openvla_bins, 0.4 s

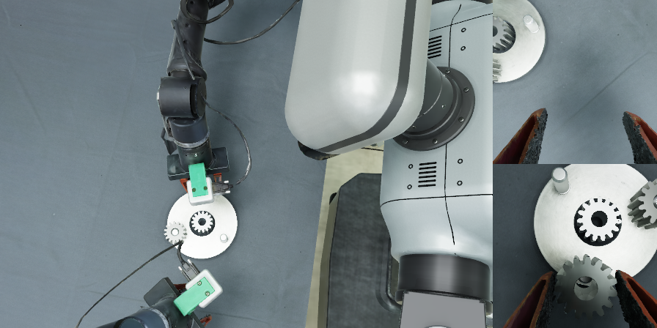R -80 44 961, 7 67 74, -99 15 -4, 42. L -87 235 845, 34 2 94, 63 74 -24, 55. Camera 991, 0 -31 -95

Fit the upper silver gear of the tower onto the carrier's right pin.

129 131 131 127 128 126 83 128 128 128 128 128 128 154
